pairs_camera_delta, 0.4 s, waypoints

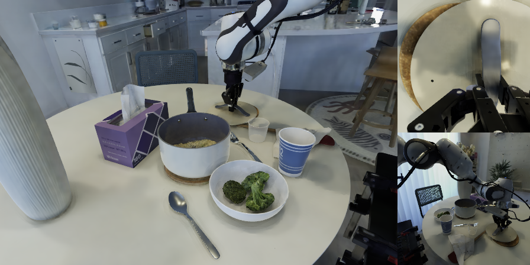R 138 -102 940, 8 83 56, -57 49 -65, 21. Camera 435, -3 -86 -51

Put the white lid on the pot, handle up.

position x=-11 y=-101 z=-75 rotation rx=-0.5 ry=+0.1 rz=+0.6 grip=-21
